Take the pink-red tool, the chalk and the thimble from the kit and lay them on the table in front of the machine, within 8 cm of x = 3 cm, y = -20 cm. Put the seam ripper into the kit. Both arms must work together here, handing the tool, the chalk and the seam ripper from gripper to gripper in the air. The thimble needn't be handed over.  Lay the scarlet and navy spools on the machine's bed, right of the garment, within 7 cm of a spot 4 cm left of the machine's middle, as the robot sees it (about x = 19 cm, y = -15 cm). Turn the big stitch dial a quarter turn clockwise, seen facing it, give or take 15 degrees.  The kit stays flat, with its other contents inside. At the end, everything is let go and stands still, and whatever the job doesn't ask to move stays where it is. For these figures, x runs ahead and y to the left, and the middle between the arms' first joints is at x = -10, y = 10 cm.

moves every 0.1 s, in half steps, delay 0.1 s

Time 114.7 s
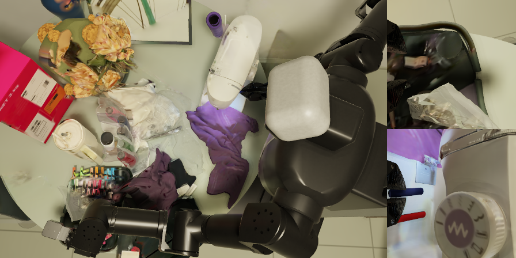C573 R549785373422559523529500596009e649692401 L404798240471595510533500594035e497727246

R492500502499502498492 L492502501500498500500
R492502502 L494502500
R490498503 L494502502501498502500
R493500504 L494502500
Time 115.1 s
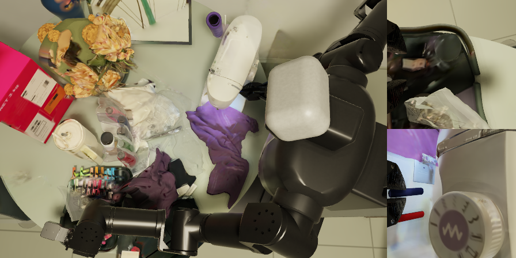C573 R548785374423559524530500595009e649692401 L403798239471595509531500595035e495726247

R493500504 L492500501502498499500
R493500504 L491500499500496500500
R493502504499500498492 L491500497
R493502504 L494502502
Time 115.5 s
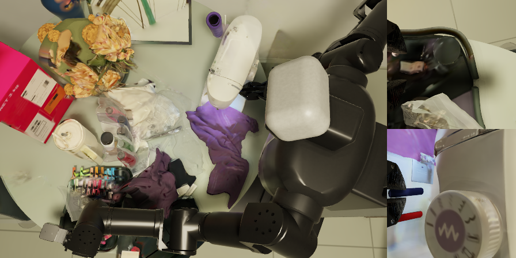C573 R547785374424560524530501595009e649692401 L402799238471595509529500596035e495725247

R490498503 L496502501
R494498502 L496498501
R496498501 L496498501
R496498501 L496496501
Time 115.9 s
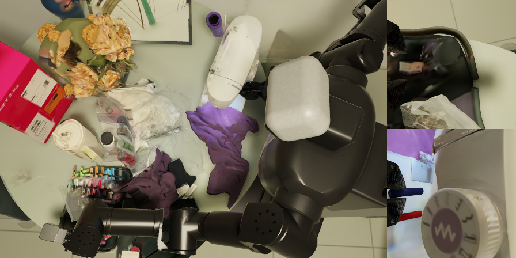C573 R546786374424560523530501595009e648693402 L402799239471595509529500596035e494724247

R496498501 L496498501
R496498501
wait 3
R498504501 L498508501500498500500
R498508501 L496516501
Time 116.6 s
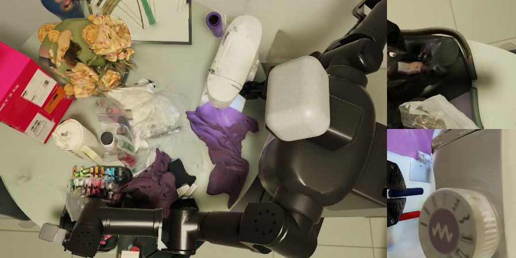C573 R546785374423560523529501596009e648693401 L401800238470595508529501596035e494724248

R501510502 L497518505
R501510502 L499518504
R500510500 L499516504
R500510500 L499514504
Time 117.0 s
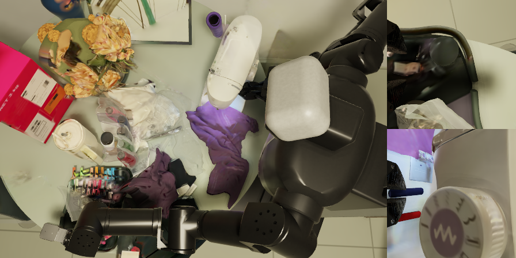C573 R545787375424560523530501596009e649694400 L401803239470595508528501596035e493723248

R502508499 L497512505
R503506501 L499512503
R502506499 L499510503
R500506500 L499510503
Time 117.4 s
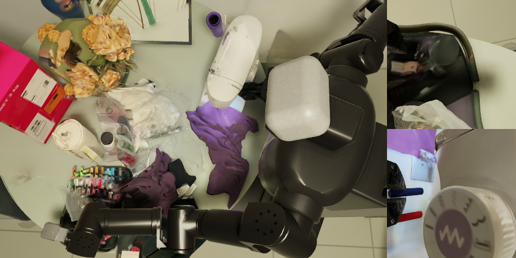C573 R545788375424560523530501596009e650695399 L400805239470595508528501596035e493722248

R500506500 L499508503
R500506500 L501508502
R502506499502502499492 L501508502
R502506499 L499506503
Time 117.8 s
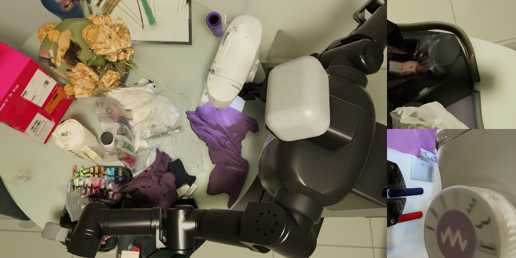C573 R545789375424560524530500595009e650696398 L400807239470595508528501596035e492722248

R502506499 L499506503e494494489
R502506499 L499506503e494494489
R502506499 L501508491
R502504499 L503512497
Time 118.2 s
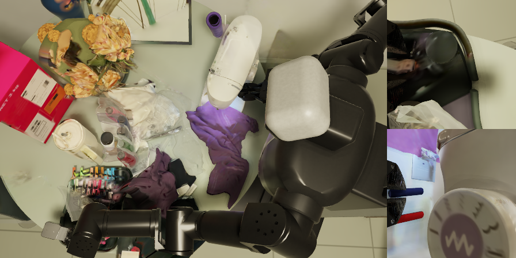C573 R545790375424560524530500595009e651698397 L399808240470595509528500596035e492721247

R500504500 L501510497
R502506499 L497506499
R502506499 L497506499502498499500
R502504499500500500520 L500502500502498499474
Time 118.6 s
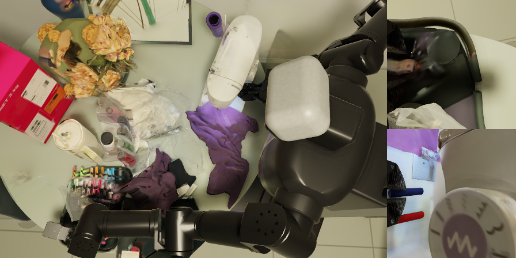C573 R545790375424560524530500595009e651698397 L399810240470595509528500596035e491721247

R502502499500500500520 L501500497500500500474
R502502499500500500517 L502500499499500498480
R502502499500500500507 L501502497497500499488
L501500497498500501488
